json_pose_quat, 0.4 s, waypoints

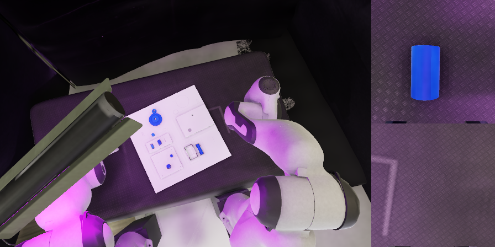R 394 -413 147, 0 1 -100, 13 -99 -1, 30. L 409 261 81, -1 1 -100, 14 -99 -1, 41. Camera 194 -61 1257, 20 -7 -98, -32 -95 0
{"right": {"position": [0.394, -0.413, 0.147], "rotation": [0.003, -0.998, -0.066, 0.002], "gripper": 0.030}, "left": {"position": [0.409, 0.261, 0.081], "rotation": [0.007, -0.997, -0.073, 0.003], "gripper": 0.041}}

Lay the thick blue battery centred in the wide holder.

{"right": {"rotation": [-0.003, -0.998, -0.067, 0.001], "gripper": 0.031}, "left": {"position": [0.410, 0.273, 0.071], "rotation": [-0.001, -0.998, -0.065, 0.003], "gripper": 0.042}}
